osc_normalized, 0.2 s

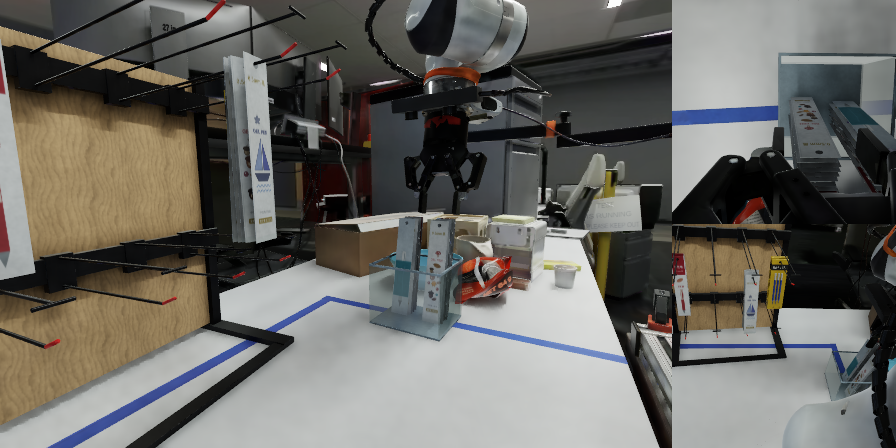R 364 -199 208, 1 20 -98, 100 -6 0, 53. Camera 191 398 267, 54 -83 -13, -84 -54 -2

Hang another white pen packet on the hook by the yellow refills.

[0.009, 0.001, -0.045, 0.000, 0.000, 0.000, -0.23]
